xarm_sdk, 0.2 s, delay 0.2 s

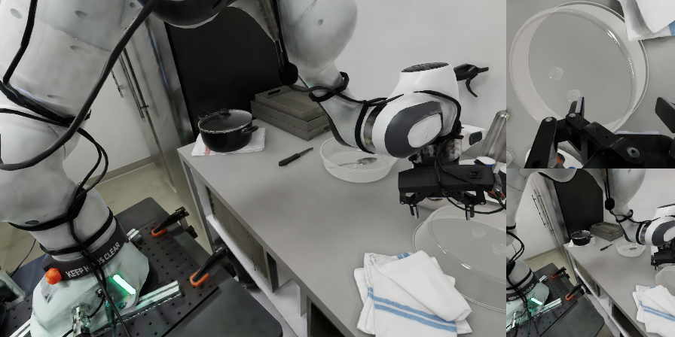R 584 -439 90, 10 -29 -95, -28 91 -30, 84. Camera 35 -474 540, 53 65 -55, 72 -69 -12
arm.set_servo_cartesian([584.0, -439.4, 90.4, -162.3, 0.4, -162.8])
arm.set_gripper_position(850)

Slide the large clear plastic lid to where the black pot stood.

arm.set_servo_cartesian([581.2, -437.2, 62.0, -162.3, 0.2, -163.0])
